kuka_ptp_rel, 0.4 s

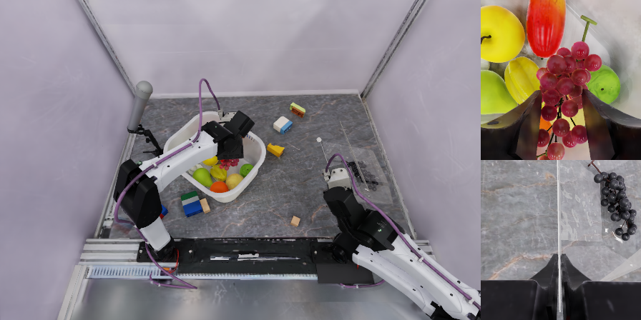R joints 43 25 28 -51 42 10, 172 -290 122, 82 -15 -55, 9 -92 38, 2. L joints -42 101 85 -52 -23 -41, 322 77 136, 53 5 -85, 7 -100 -1, 39. Camera -112 15 853, 50 3 -87, 1 -100 -3

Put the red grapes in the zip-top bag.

R: GRIP(0.0)
L: PTP_REL {A1 -1.93, A2 1.27, A3 13.58, A4 -10.26, A5 3.93, A6 -3.84}
L: GRIP(0.0)
